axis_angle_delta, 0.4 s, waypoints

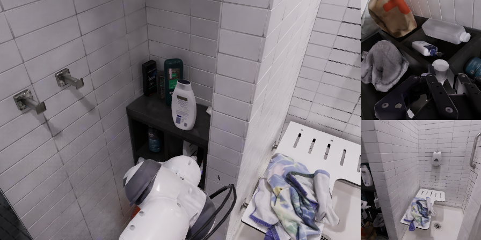R 755 -76 -106, 59 18 -79, 65 48 60, 27. Camera -93 -169 915, 78 1 -63, 1 -100 0

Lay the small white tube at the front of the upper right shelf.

position: 0.3 -0.8 -0.5; rotation: 0.20 -0.29 -0.93 0.7; gripper: 0.0
